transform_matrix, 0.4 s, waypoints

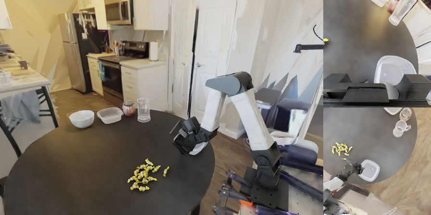R 375 -130 30, 67 -32 -67, -5 -92 38, 52. Camera 52 578 625, 51 -76 -41, -83 -56 0
matrix: 0.739 -0.055 0.672 0.375 0.219 -0.923 -0.316 -0.130 0.638 0.381 -0.670 0.030; gripper: 0.052

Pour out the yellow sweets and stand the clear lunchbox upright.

matrix: 0.710 0.051 0.702 0.354 0.243 -0.954 -0.176 -0.109 0.661 0.295 -0.690 0.112
